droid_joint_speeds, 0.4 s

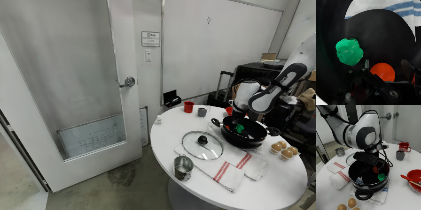R joints -25 63 12 -99 -31 160 0, 591 -111 44, 0 0 -100, -17 99 0, 66. Camera 334 707 582, 72 -53 -45, -59 -81 1

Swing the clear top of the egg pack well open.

[-0.12, -0.40, 0.11, -0.32, 0.03, -0.10, 0.00, 0.21]
